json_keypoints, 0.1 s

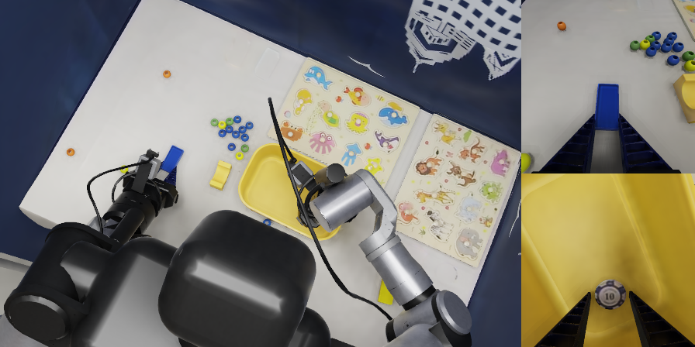R 340 -68 16, 11 23 -97, 91 -42 0, 51. L 289 276 13, 82 1 -57, 2 -100 0, 30. Camera 36 -67 1397, 23 10 -97, 40 -92 0
{"right": {"points": [326.9, -96.5, 131.5, 307.4, -53.3, 15.6, 372.0, -83.5, 15.4]}, "left": {"points": [190.1, 274.6, 81.3, 289.1, 251.5, 12.8, 288.1, 301.2, 12.6]}}

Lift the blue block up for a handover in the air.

{"right": {"points": [327.0, -97.6, 137.1, 307.3, -52.8, 21.8, 372.9, -82.1, 21.6]}, "left": {"points": [189.3, 277.9, 89.1, 287.3, 256.3, 20.5, 288.1, 294.7, 20.3]}}
